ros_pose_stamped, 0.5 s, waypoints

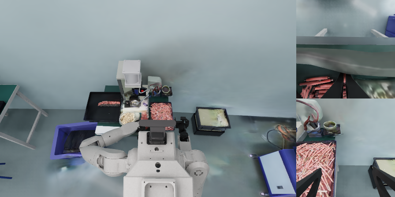R 449 -247 164, 94 -1 -35, -2 -100 -2, 89. L 385 122 15, 9 2 -100, -1 100 2, 4. Camera -141 37 1480, 52 1 -85, 1 -100 0
right_pose: {position: {x: 0.4494, y: -0.2469, z: 0.1642}, orientation: {x: -0.821, y: 0.013, z: -0.571, w: 0.001}}
right_gripper: {position: 0.0890}
left_pose: {position: {x: 0.3851, y: 0.1216, z: 0.0148}, orientation: {x: -0.007, y: 0.999, z: 0.010, w: 0.045}}
left_gripper: {position: 0.0037}

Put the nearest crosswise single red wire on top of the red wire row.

left_pose: {position: {x: 0.3850, y: 0.1140, z: 0.0575}, orientation: {x: -0.064, y: 0.997, z: -0.014, w: 0.046}}
left_gripper: {position: 0.0000}
